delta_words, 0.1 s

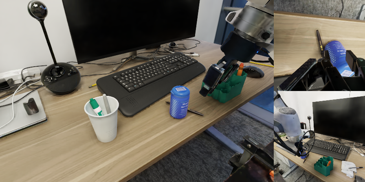R 192 260 398, -36 93 7, -70 -21 -69, 36. Camera 368, -2 54 84, 100 4 0

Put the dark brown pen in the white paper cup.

R right 13 down 16 away 6 tipaway 8 ccw 4 close 1
